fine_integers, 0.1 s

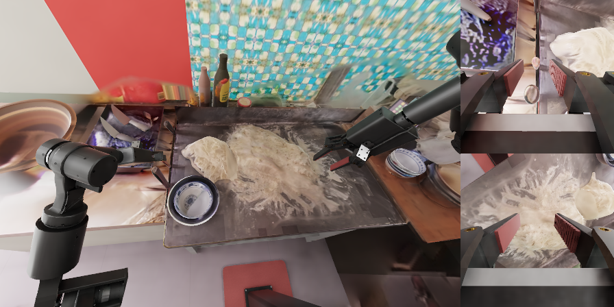R 418 -54 250, 11 20 -97, 48 84 23, 59. L 540 524 107, 50 -20 -84, 0 -97 23, 45. Camera 163 332 691, 55 -14 -82, -10 -99 10
41779,-5391,24996,7893,29585,3401,5874,53993,52419,10658,28124,964,7567,4457

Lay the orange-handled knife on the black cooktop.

41775,-5385,24988,7878,29588,3398,6036,54799,52026,8827,28121,968,7437,4486
